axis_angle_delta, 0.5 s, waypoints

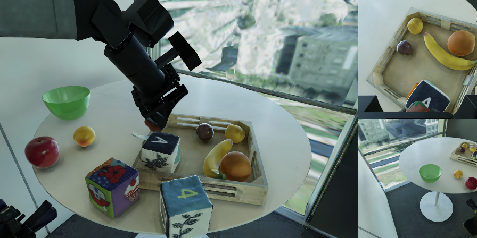R 493 -127 151, 59 -17 -79, -55 -80 -24, 39. Camera 156 -405 402, 72 47 -50, 56 -83 3

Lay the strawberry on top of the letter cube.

position: 0.6 -0.8 -2.3; rotation: 0.38 0.52 -0.77 2.4; gripper: 2.5
